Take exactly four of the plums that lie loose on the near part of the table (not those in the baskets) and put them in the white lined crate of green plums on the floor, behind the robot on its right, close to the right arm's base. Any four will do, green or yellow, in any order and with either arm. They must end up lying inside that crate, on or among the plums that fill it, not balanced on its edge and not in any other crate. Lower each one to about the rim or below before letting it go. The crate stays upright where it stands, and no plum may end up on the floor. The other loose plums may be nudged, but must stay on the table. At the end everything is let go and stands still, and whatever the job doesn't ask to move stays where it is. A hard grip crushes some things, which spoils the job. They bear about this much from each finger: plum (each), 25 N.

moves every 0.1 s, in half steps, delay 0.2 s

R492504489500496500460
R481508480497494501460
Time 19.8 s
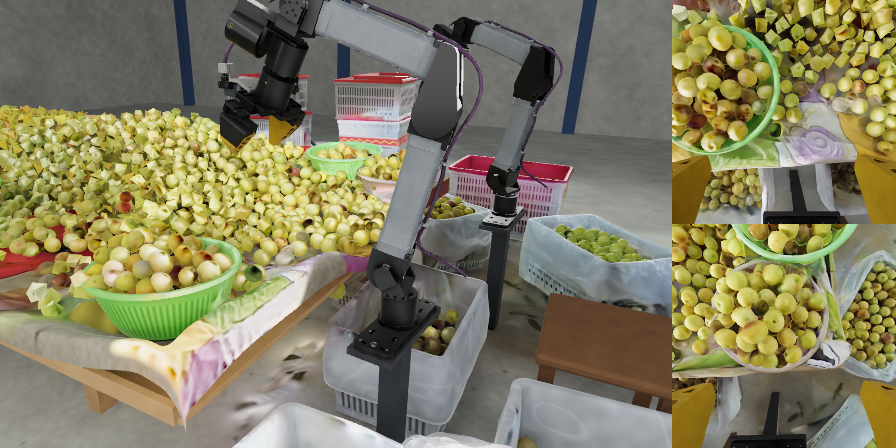C520 R570544628464590525553498585093 L462542458460589524552500585093

R460518453493488501476
R443526429490484502500
R428536400485484504500
R420540383482488505500
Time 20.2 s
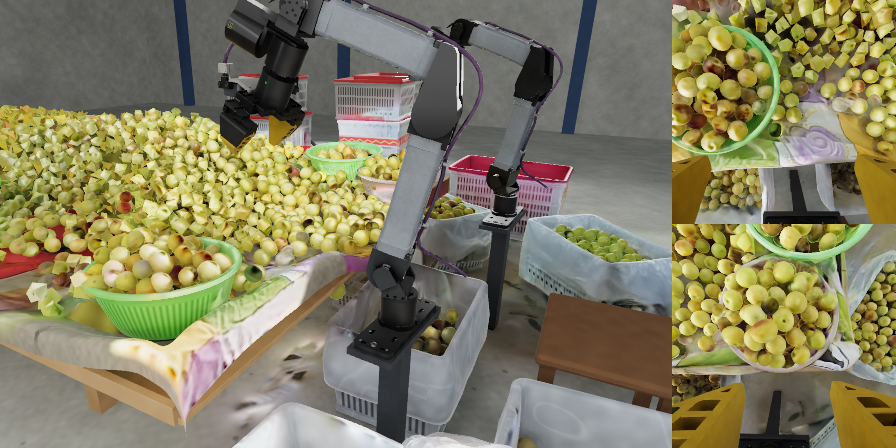C520 R564547622463591519547500588051 L462542458460589524552500585093

R420540370478496505500
R422538369476504504500
R427540369474514499500
R428548367472520494500
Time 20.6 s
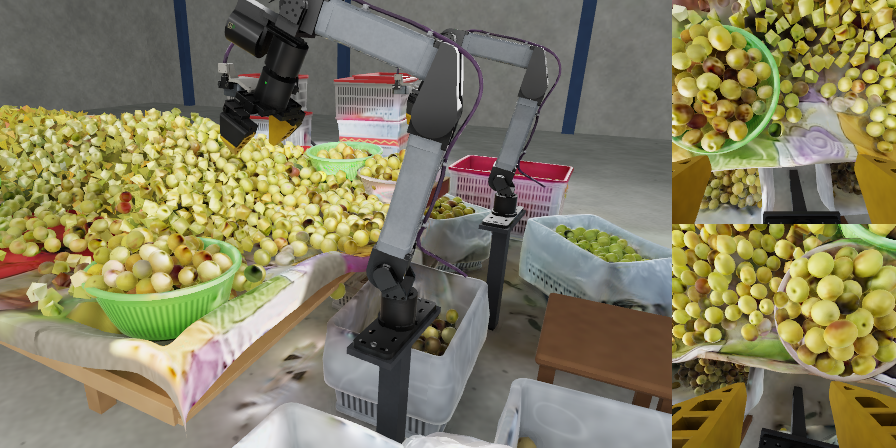C520 R552555599461592504535511593051 L462542458460589524552500585093

R428554365472528489500
R431554364473534487500
R433552365475540486500
R429546363478544485500
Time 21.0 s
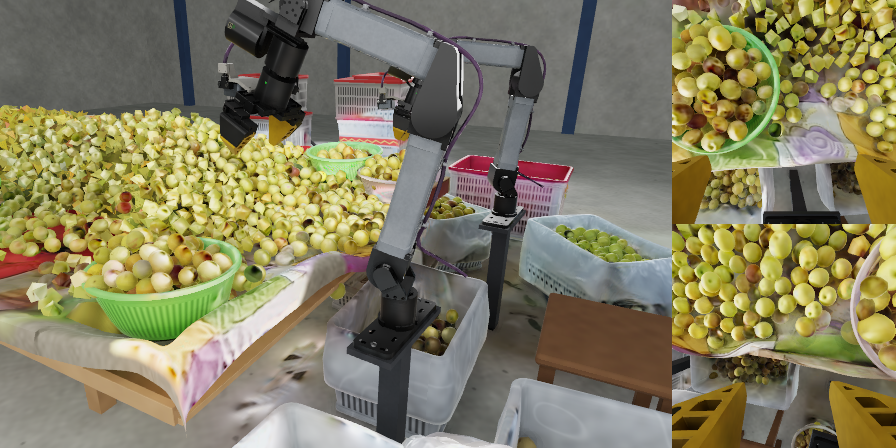C520 R542562578466594493537520591051 L462542458460589524552500585093

R426536361481548489500
R422530360482550492500
R429534359485552491500
R434540359488552488500
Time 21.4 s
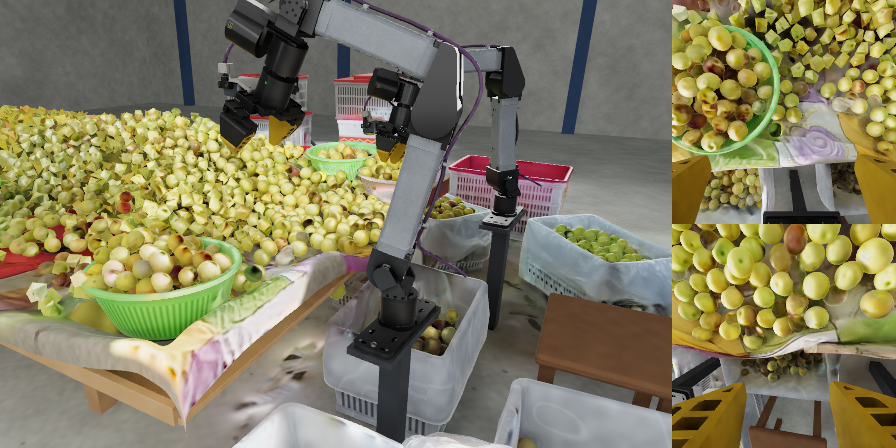C520 R531573550476596487554525580051 L462542458460589524552500585093

R442552360491550487500
R449560364493548486500
R461574385495544487500
R466584402497540488500
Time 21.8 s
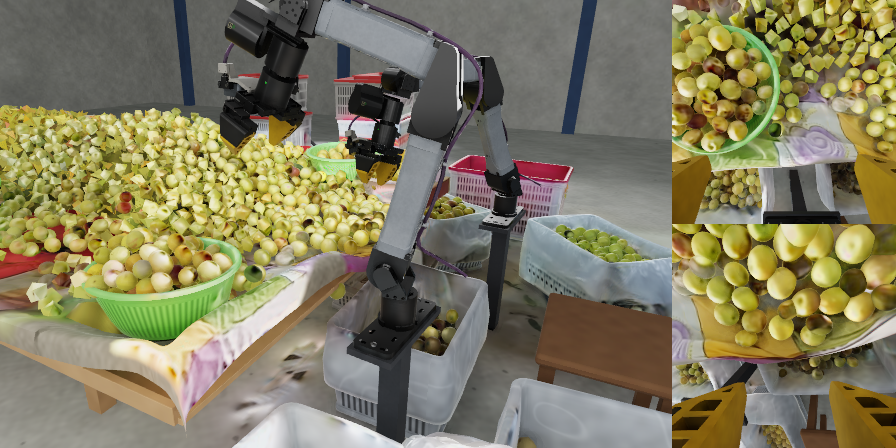C520 R520582525479596484570526567051 L462542458460589524552500585093

R477584436501534489500
R475578455501528494500
R480558477502518496500
R483540485502512501500
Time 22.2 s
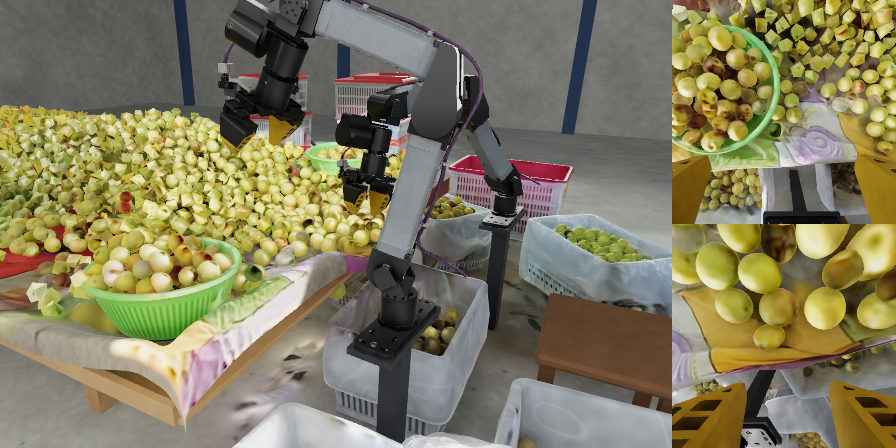C520 R516596511484598485581522555051 L462542458460589524552500585093

R487520490503506504500
R492510494503504504500
R499510497
R503512499505502498500
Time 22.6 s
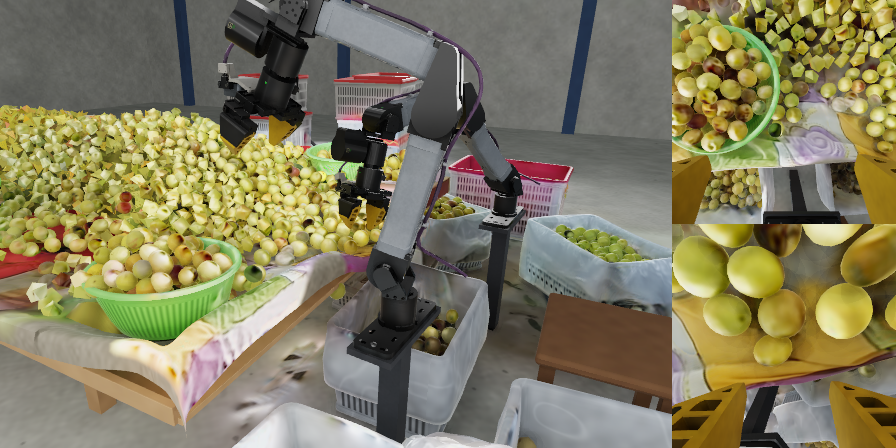C520 R513600509482597484583523551051 L462542458460589524552500585093

R504512500506502496500
R505512503506502496500
R506510501505502498500
R504506502
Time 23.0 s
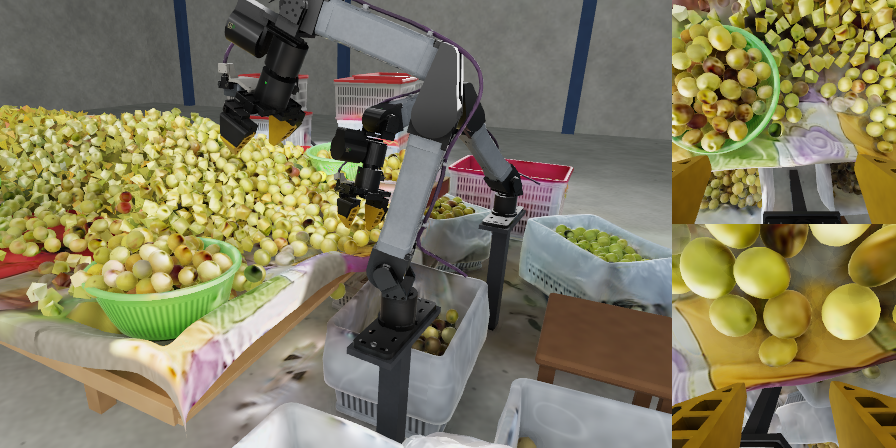C520 R513600509482597484583524551051 L462542458460589524552500585093

R504502502
R503502504
R503502504
R503502504
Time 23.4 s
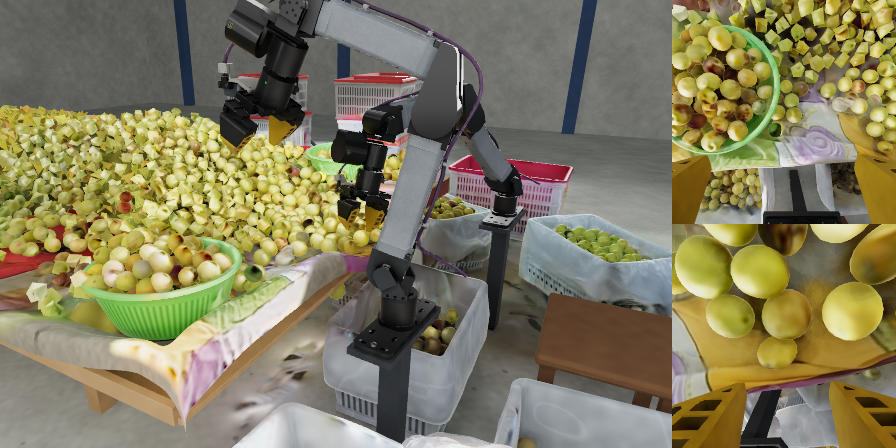C520 R513601509481597486583523550051 L462542458460589524552500585093

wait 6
R499506497
R495512496
R490526489
R482532481498498504500
R480536477497498505500
R475538473494498508500
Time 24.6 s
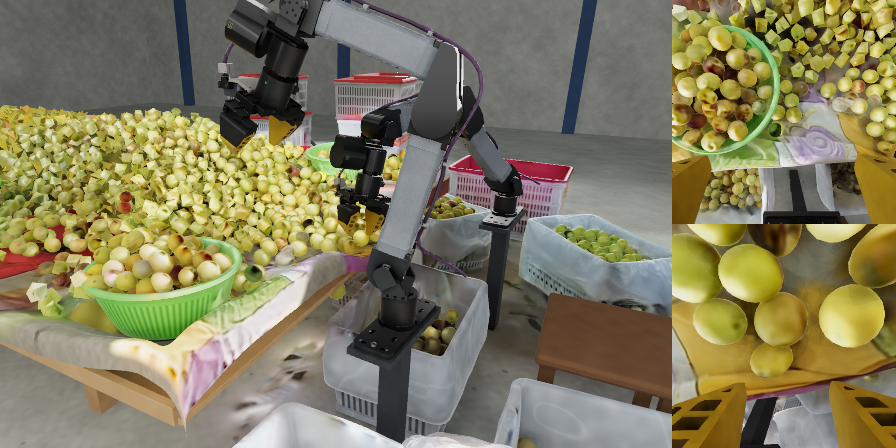C520 R513605509484598488584520551051 L462542458460589524552500585093

R472536474494498508500
R476542476495498506500
R482542481
R491540487
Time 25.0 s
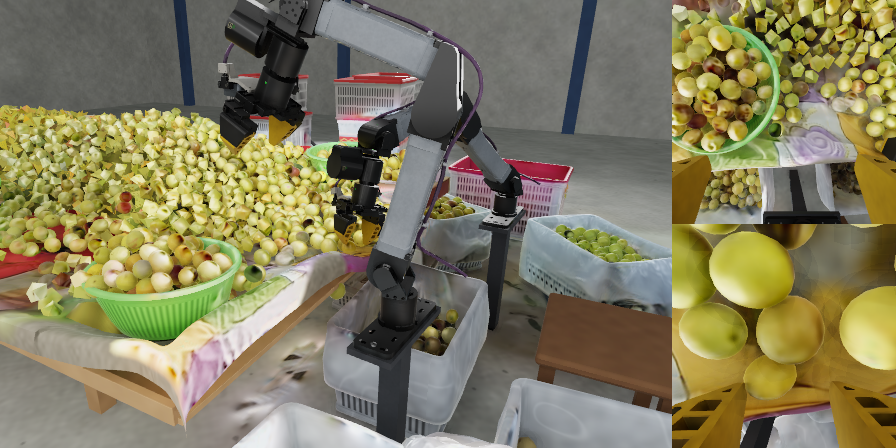C520 R510610507481597486583523551051 L462542458460589524552500585093

R493526488
R493518486
R498518486
R498518486
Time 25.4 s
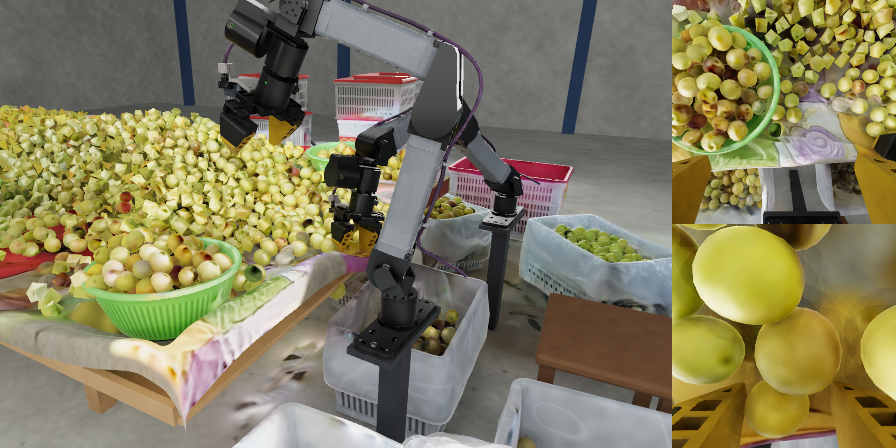C520 R509613507482598488583522551051 L462542458460589524552500585093

R498518486496498500495
R498518486496498500495
R500516487496498500495
R500514487496498500495
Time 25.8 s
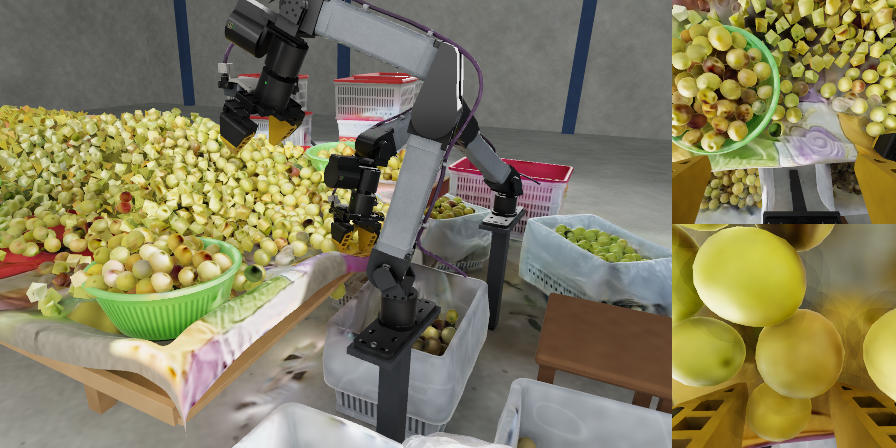C520 R509614507481597488583522551046 L462542458460589524552500585093

R501514487496498500495
R503512488496498498495
R506510492496498498495
R509508491497498496495
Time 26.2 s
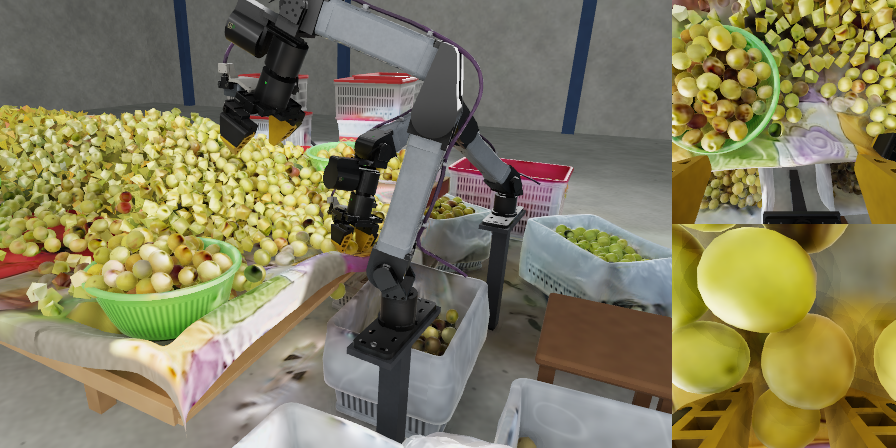C520 R508615506479597488583524551040 L462542458460589524552500585093

R508506493497498496495
R510506493497498496495
R510506493497498496495
R510504493499498497495
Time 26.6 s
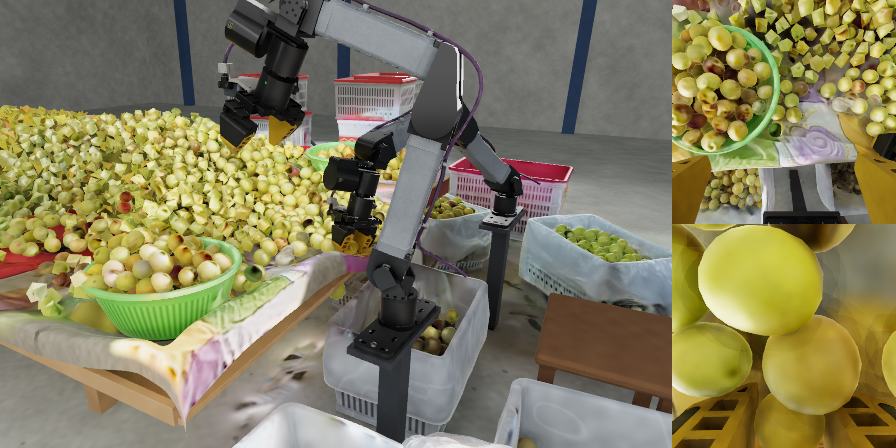C520 R507615506479597487583525551033 L462542458460589524552500585093

R510504493500498496495
R509504495500498496495
R509502495499498497495
R507502494499498497495
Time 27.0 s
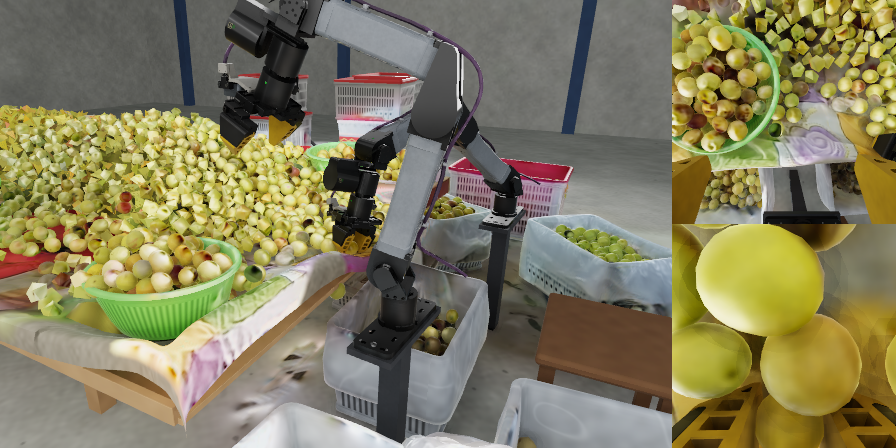C520 R507615506479597487583525551030 L462542458460589524552500585093

R507502494499498497508
R507502494
R509496495
R509488495
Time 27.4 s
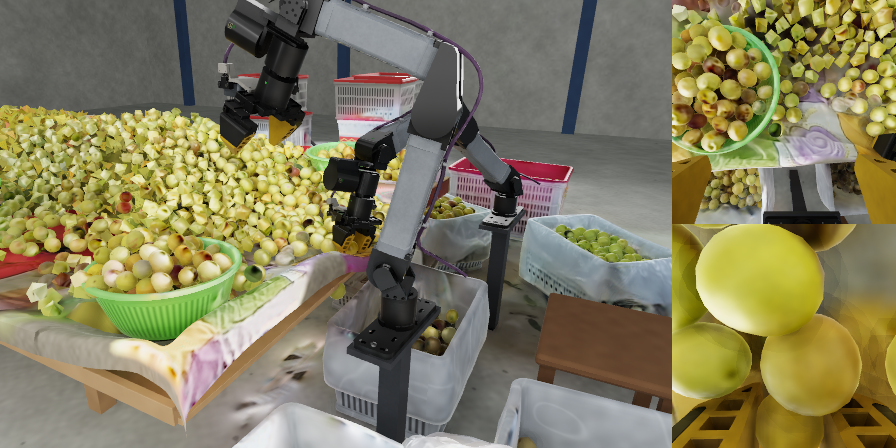C520 R507615506479597487583525551030 L462542458460589524552500585093

R512470497
R515452500
R517424501494498504500
R519394502491498509500
R518376504487498514500
R510360502486498520500
R497368507488500521500
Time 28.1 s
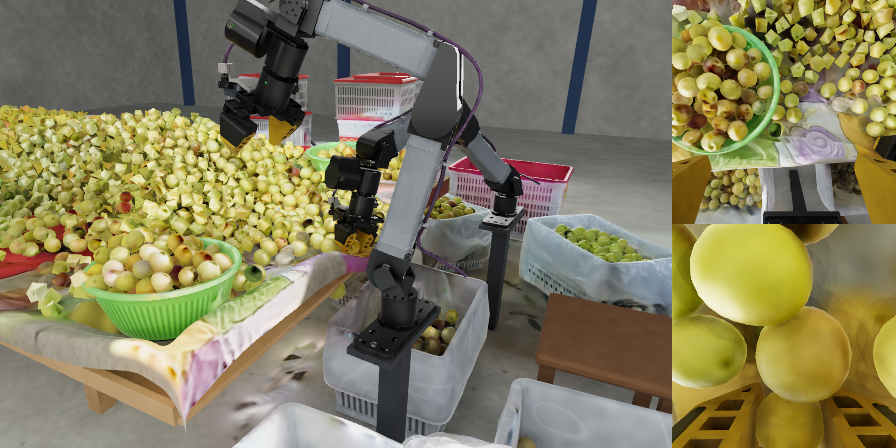C520 R511612505481597485582524551030 L462542458460589524552500585093

R482380516492504523500
R477402525495506520500
R478414527498506519500
R478418527498506519500
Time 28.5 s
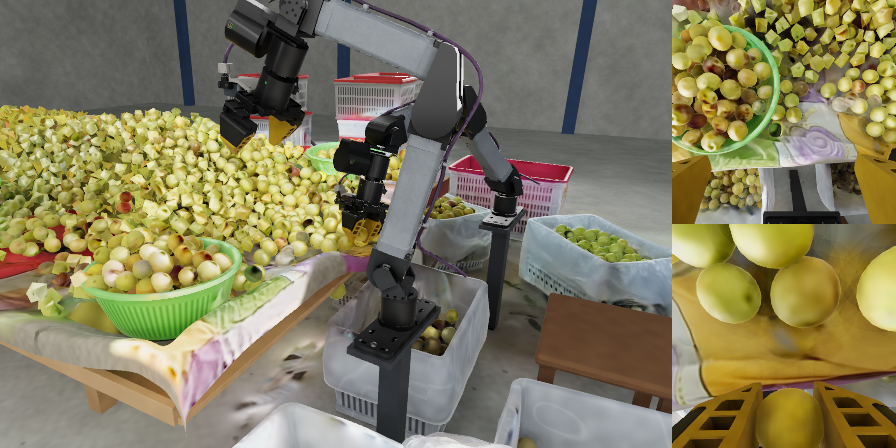C520 R513605503479596480580529552030 L462542458460589524552500585093

R477418527498506519500
R477416527498506519500
R476414524498506519500
R478420523496506518500
R480434519498506514500
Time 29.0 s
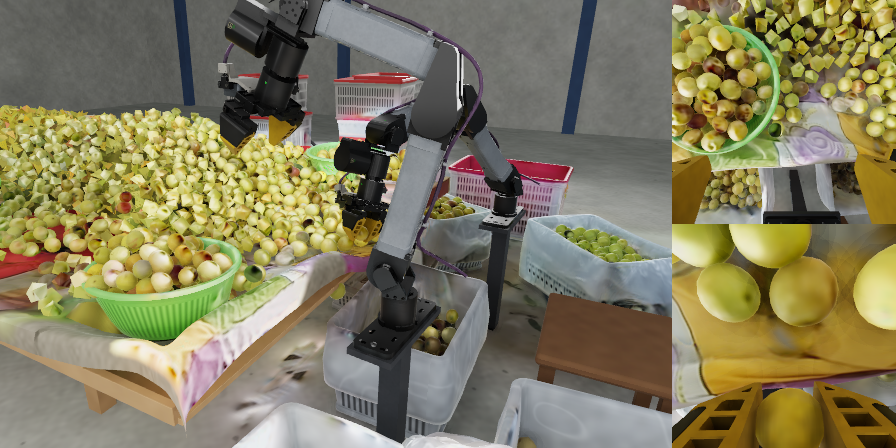C520 R513603503478595480580529552030 L462542458460589524552500585093

R481456518499506511500
R484482515504504506500
R489498508
R495502502
